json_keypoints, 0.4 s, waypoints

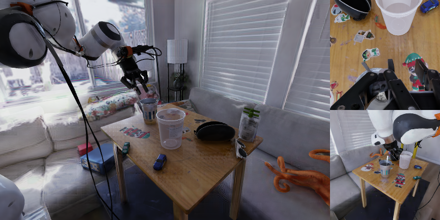R 558 128 196, 5 -62 -78, -99 7 -12, 37. Camera 126 -458 399, 65 66 -39, 71 -71 -2
{"arm": {"points": [552.8, 202.6, 290.1, 586.7, 126.4, 199.3, 530.3, 130.5, 192.6]}}

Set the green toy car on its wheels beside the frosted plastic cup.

{"arm": {"points": [432.7, 103.2, 242.3, 458.5, 54.0, 131.0, 400.4, 82.8, 124.0]}}
